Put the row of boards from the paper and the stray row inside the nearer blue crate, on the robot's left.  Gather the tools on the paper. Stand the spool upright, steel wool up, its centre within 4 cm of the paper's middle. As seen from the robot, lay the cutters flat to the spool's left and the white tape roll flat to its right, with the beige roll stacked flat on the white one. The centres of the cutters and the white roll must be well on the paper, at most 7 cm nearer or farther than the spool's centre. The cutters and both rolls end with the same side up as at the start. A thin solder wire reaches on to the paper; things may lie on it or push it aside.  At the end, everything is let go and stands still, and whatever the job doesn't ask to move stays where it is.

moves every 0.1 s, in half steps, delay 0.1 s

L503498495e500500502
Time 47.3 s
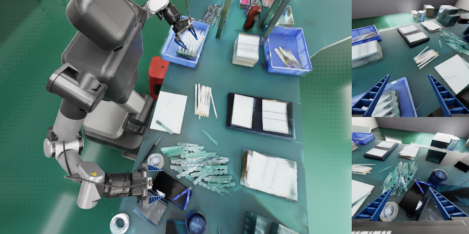C568 R488695255580559506509498400101e384671292 L529696457565556448438499422101e427673473

L512496479498502498500e505498505
L521492457493506495500e508498509
L528488432489510494500e513496512
L532484411484512493500e518494517
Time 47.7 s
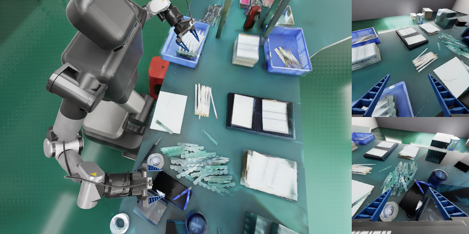C568 R488695255580559506509498400101e384671292 L533694450564551443435497424101e428673474

L530480391478514494500e520492518
L520480377475514497500e523492520
L512478364471514500500e523490522
L498478357468514503500e525488523
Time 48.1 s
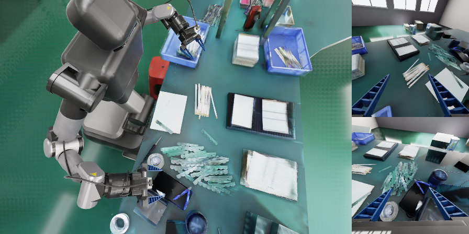C568 R488695255580559506509498400101e384671292 L538690425561538430429486431101e432671478

L483480356465514508500e525486523
L468482362464512514500e525484523
L456484372463510518500e525482523
L444488383462506523500e523482522
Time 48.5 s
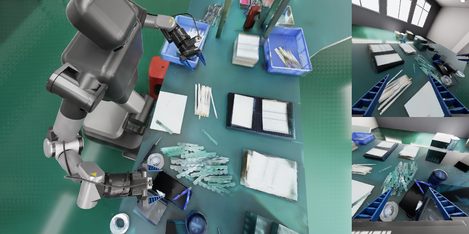C568 R488695255580559506509498400101e384671292 L533685397553522418427462443101e438668483

L439496399464504530500e523480520
L434500414466502534500e523480520
L434506432471498537500e521478520
L435512447476496540500e518478519
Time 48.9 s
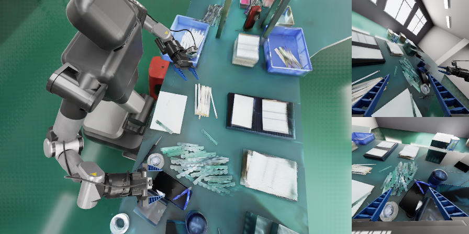C568 R488695255580559506509498400101e384671292 L521685380550513414440433456101e442664487

L441518462480494539500e518480517
L445520473485492534500e516480515
L450524484489492533500e513480514
L455524491490492531500e511484512
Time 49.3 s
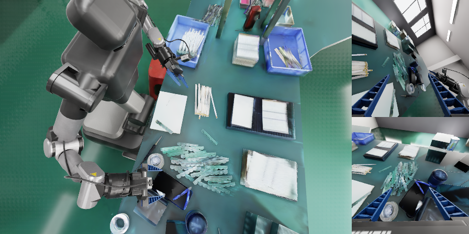C568 R488695255580559506509498400101e384671292 L511689374552516416464415462101e445660490

L465520497495494524500e508486509
L473514500496496519500e506490507
L485508499498496511500e505494503
L494504499e502498502
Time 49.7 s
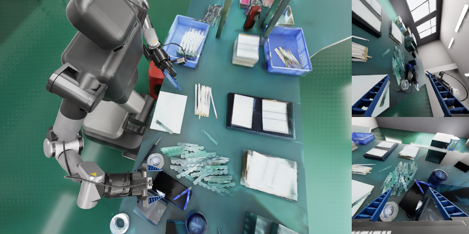C568 R488695255580559506509498400101e384671292 L505692374553520418477410463101e446657491

hold
hold
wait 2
L502500500e500502498
L512502497498496500500e503510495
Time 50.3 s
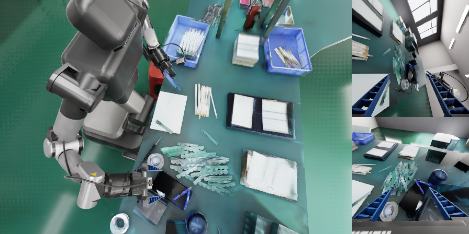C568 R488695255580559506509498400101e384671292 L505692374553520418477410463101e447658491

L525504494496492501500e508520490
L537510492497488503500e513530483
L545514488497484503500e520538477
L548520484497484505500e527544472
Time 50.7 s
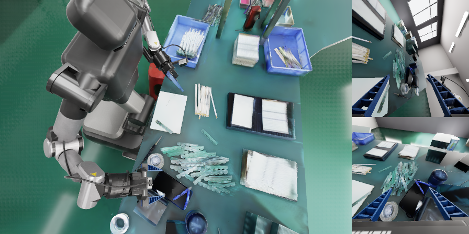C568 R488695255580559506509498400101e384671292 L513694373560519422482409464101e450663488

L548530477500484508500e534548466
L547538469502484510500e540552459
L538546457505488513500e548552449
L527556445510494516500e555550441
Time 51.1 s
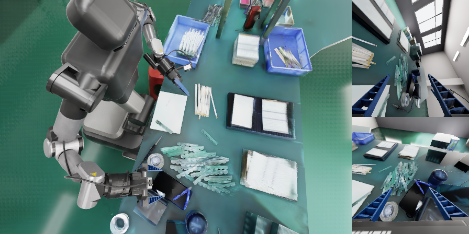C568 R488695255580559506509498400101e384671292 L522702367567526430493409460101e458673479

L514562432514500517500e559548434
L495568421520506518500e564544427
L475570415524512517500e569536420
L454572412530520516500e570528415
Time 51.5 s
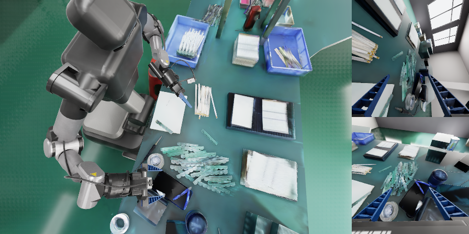C568 R488695255580559506509498400101e384671292 L521717352560545434503416446101e470681465

L436572414536528515500e568518409
L419566419540536514500e568510406
L410560434543542509500e566500406
L405554451544546505500e560492407
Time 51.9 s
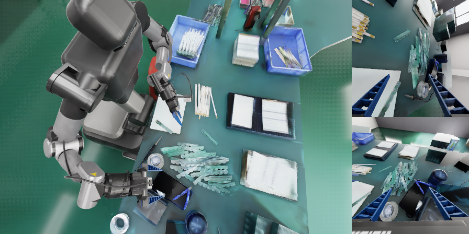C568 R488695255580559506509498400101e384671292 L505732337538569439495436424101e484684447

L408550471546548502500e552484409
L414544490547550498500e546478412
L424536508546550494500e539474416
L437530520543548493500e532472423
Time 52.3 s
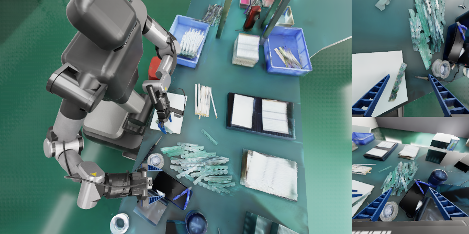C568 R488695255580559506509498400101e384671292 L487742335519588457464465413101e493680429

L451522529541544493500e526472429
L464516534537538492500e519472438
L477510534533532491500e513474448
L486506530527528492500e509480457
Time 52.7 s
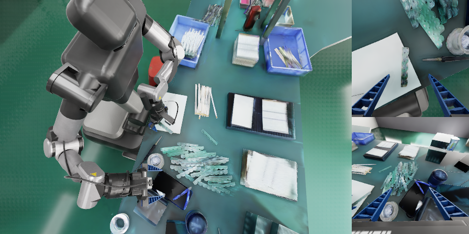C568 R488695255580559506509498400101e384671292 L478746343514597478439491421101e498675417

L492502520520520496500e506484470
L497502513512510497500e502490483
L497500505e501496494
hold
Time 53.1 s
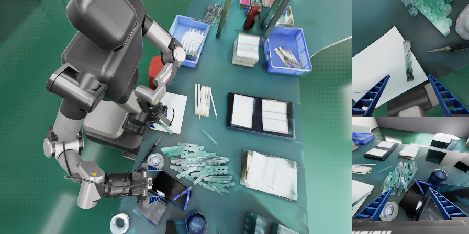C568 R488695255580559506509498400101e384671292 L477746346515598486432500427101e499673412

hold
hold
hold
hold
hold
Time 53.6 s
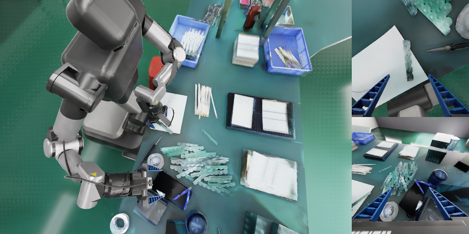C568 R488695255580559506509498400101e384671292 L477746346515598486432500427101e499673412

hold
L500508500500500500460
L498514502500500500460
L495518503498500500460
L494518501498500500469
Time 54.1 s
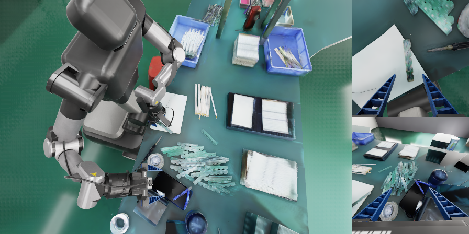C568 R488695255580559506509498400101e384671292 L477748346515598485431500427057e499673412

L498524502500500500482e502498498
L498526500500500500493e501498496
L500518500
L500514498
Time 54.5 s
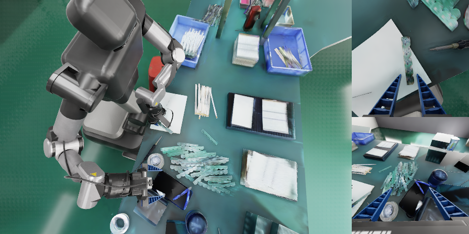C568 R488695255580559506509498400101e384671292 L477753346515598486431500427039e498673412

L500516498
L498516500
L498514500
L498510498
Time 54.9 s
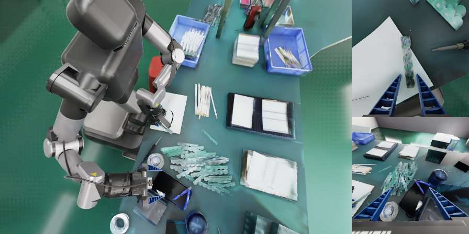C568 R488695255580559506509498400101e384671292 L477755346516598486432500427039e498674412

L498508498
L498508500500500502462
L498506500500500502462
L499502506500498500476
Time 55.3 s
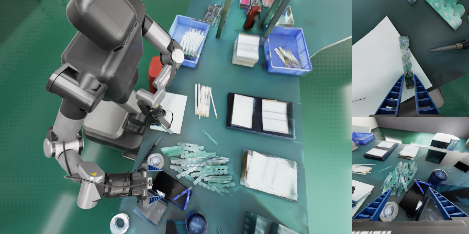C568 R488695255580559506509498400101e384671292 L476756346515598485431500428022e497674412

L501500506500498500478
L501500504502500500478
L498500502502500500478
L500490500
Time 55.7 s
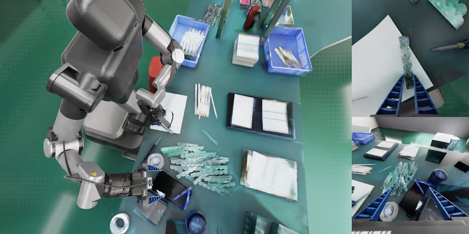C568 R488695255580559506509498400101e384671292 L476755346515598486431500427022e498674412

L500480500
L502474498
L502474500
L502474500
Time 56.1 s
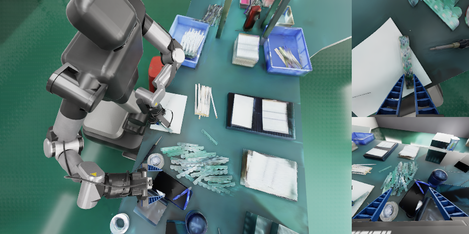C568 R488695255580559506509498400101e384671292 L476751347515598486431500427022e498673411

L502476498
L502486498
L502494498
hold
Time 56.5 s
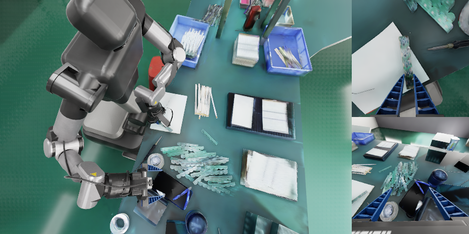C568 R488695255580559506509498400101e384671292 L476748346515598486431500427022e499672412

hold
L498498502499496504490e502502510
L498494509496490511490e504506526
L494492520494480522490e502514549
L496486528494472530490e499520570
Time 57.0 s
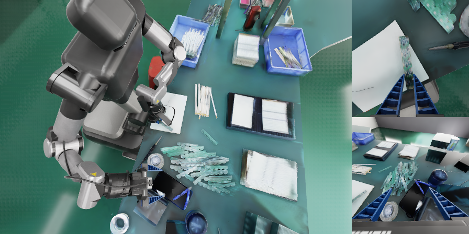C568 R488695255580559506509498400101e384671292 L476747348509598485437494422022e499673418

L503478534492464537490e492522588
L514472544490456537490e486520607
L527468558487452536490e479514621
L538462570486452532490e469506632
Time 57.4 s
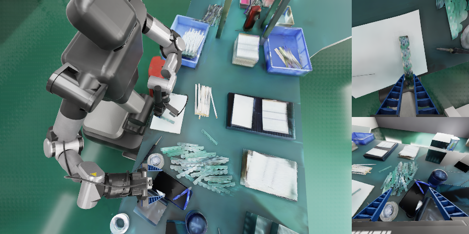C568 R488695255580559506509498400101e384671292 L478742358488597477467475409022e497676438

L551460583487452525490e459494634
L553456593490454519490e451482631
L552456605492460512490e448468626
L546454607495466507490e448454618
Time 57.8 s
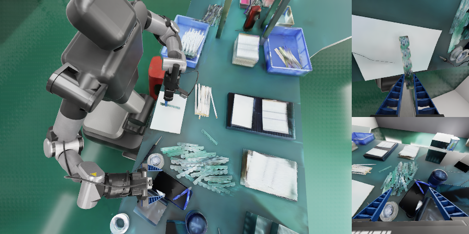C568 R488695255580559506509498400101e384671292 L489732376483592465501465406022e489673463

L535454607498472502490e449446603
L525456595502478498490e453442586
L516460583503484497490e460442570
L508466564503490497490e468448552
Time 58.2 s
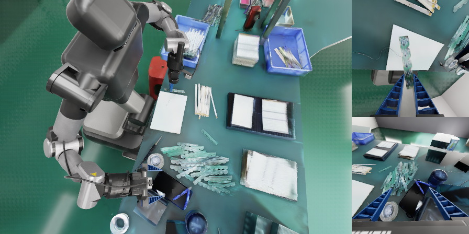C568 R488695255580559506509498400101e384671292 L494723396489592463516465408022e480663482

L502476547503496497490e477460536
L500486527e486474521
L500494510e494488510
hold
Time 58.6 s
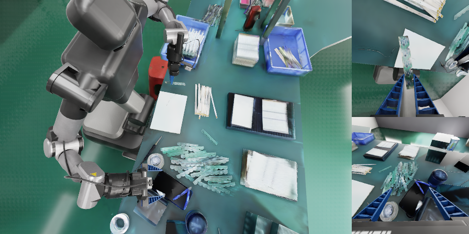C568 R488695255580559506509498400101e384671292 L495720403491593465517467407022e477656488

hold
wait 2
L507500503500496498490e494502501
L528504508501490494490e484512499
L554508521502480489490e469524499
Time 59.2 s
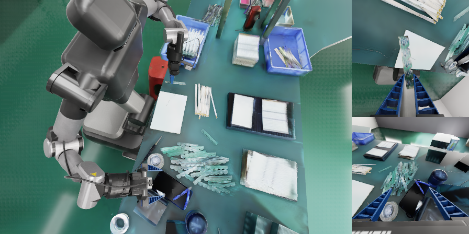C568 R488695255580559506509498400101e384671292 L497720403494593464519466408022e474657488

L575514543504468489490e453532498
L585520572506458489490e438536495
L585526608510450490490e423538492
L571532648517442494490e412536490
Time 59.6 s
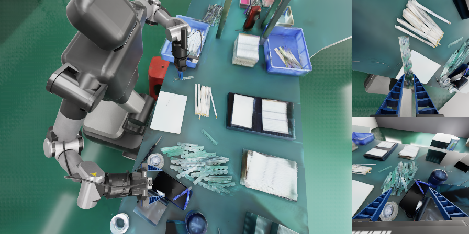C568 R488695255580559506509498400101e384671292 L514723418512594469541467415022e462663487

L544538685522434497490e405528486
L507538713525430503490e398520483
L462536729529430510490e397512479
L424528725529432512490e403504476
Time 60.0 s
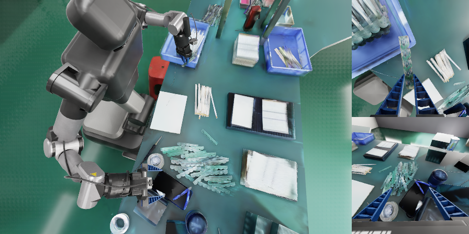C568 R488695255580559506509498400101e384671292 L518730460520598496577482439022e443668483

L395520705526438515490e409496475
L384510671522448516490e425492477
L398502624517460513490e445492481
L434500572510476508490e466496487
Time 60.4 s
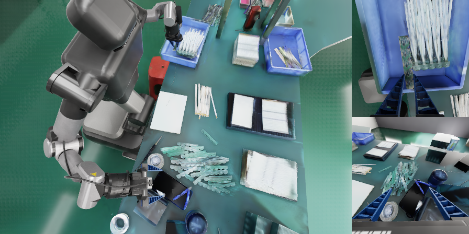C568 R488695255580559506509498400101e384671292 L497733496508598518595497470022e429668480

L471500527505490505490e489498494
L491502506
hold
hold
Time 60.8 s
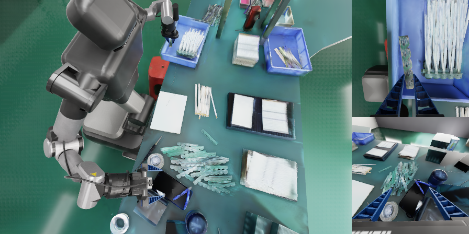C568 R488695255580559506509498400101e384671292 L494733499506598520597500474022e426667478

hold
L498512500
L498522500
L500528498
L501530496e499494504
L501530496e499492506
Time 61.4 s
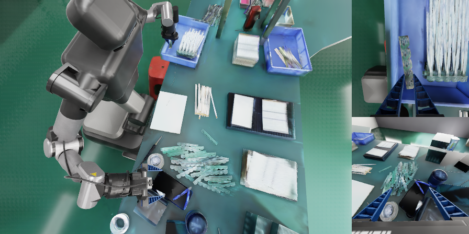C568 R488695255580559506509498400101e384671292 L494738499506598521597500475022e426668478

L496528501
L498528500
L500528498
L502528498
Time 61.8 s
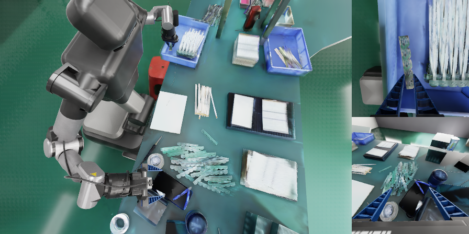C568 R488695255580559506509498400101e384671292 L493743499505598521597500474022e426668478

L500528498
L502528498
L502530498
L502530498
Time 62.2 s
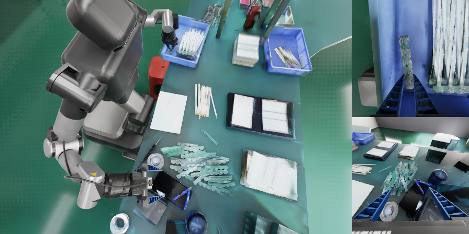C568 R488695255580559506509498400101e384671292 L493749499505598521597500474022e426670476

L499528496
L502522498
L502516498
L502510498
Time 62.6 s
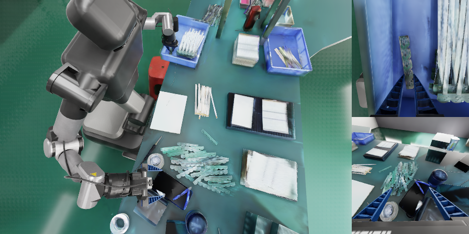C568 R488695255580559506509498400101e384671292 L493753499505598521597500474022e427671475

L500506498
L502504498498500498514
L502502498498500498512
L500502500500498500509
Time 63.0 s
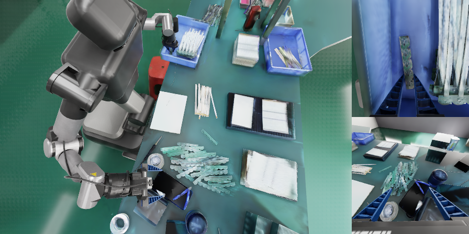C568 R488695255580559506509498400101e384671292 L494754499506598520597500474032e427671475

hold
hold
hold
L500490498
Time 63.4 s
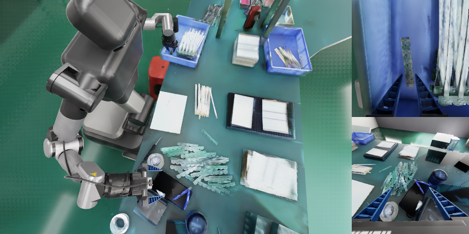C568 R488695255580559506509498400101e384671292 L493754499505598520597500475032e427671475

L500480498
L502472502
L501472504
L501472504
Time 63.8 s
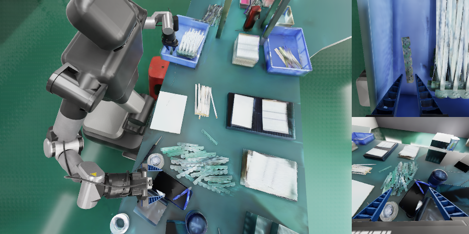C568 R488695255580559506509498400101e384671292 L493750499505598520597500475032e427670476

L499472504
L499472504
L501472504
L501472504
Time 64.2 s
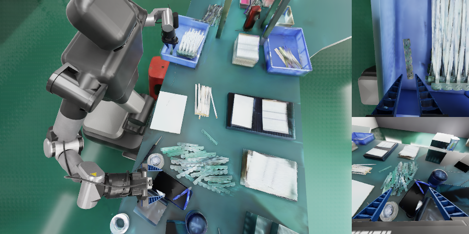C568 R488695255580559506509498400101e384671292 L493744499505598520597500475032e426669477

L501472504
L500472502
L500472502
L501472504
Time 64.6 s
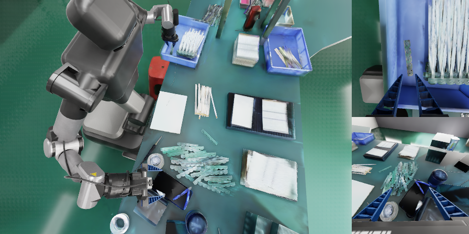C568 R488695255580559506509498400101e384671292 L493739499505598520597500475032e426666479

L501472504e498476519
L500472502502500500506e496472521
L499472504502502500506
L500484502
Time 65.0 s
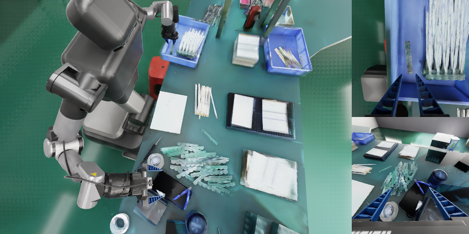C568 R488695255580559506509498400101e384671292 L493734499505598520597500475037e425663481

L501494504
hold
hold
L519500482498506498500e511502504
L568500426490522492500e539512510
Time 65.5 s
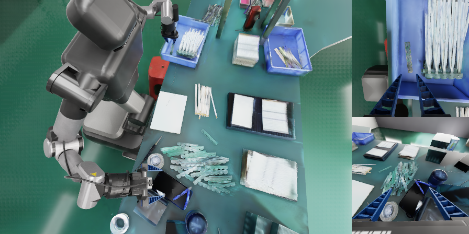C568 R488695255580559506509498400101e384671292 L494733498506598520596500474037e428663482

L619494351480542484500e575522514
L642478297475556481500e604526516
L630462271473564481500e621520513
L599448276477564480500e623508508
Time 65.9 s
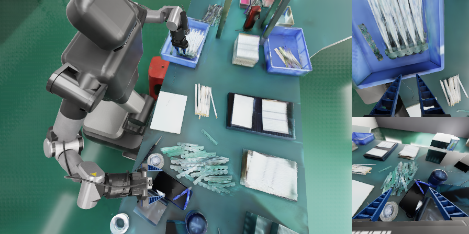C568 R488695255580559506509498400101e384671292 L519729460520598498580482442037e444666485

L560446307484558483500e609498503
L530454354490548490500e588492499
L512470414494530493500e557492498
L505486466497510497500e522496499
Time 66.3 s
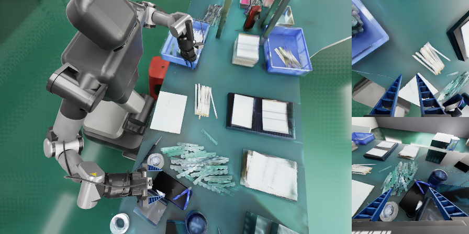C568 R488695255580559506509498400101e384671292 L527721430525595482555471422037e462666485

L500496492
hold
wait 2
L507502492500502498500e505504497
L521514473497508495500e514514487
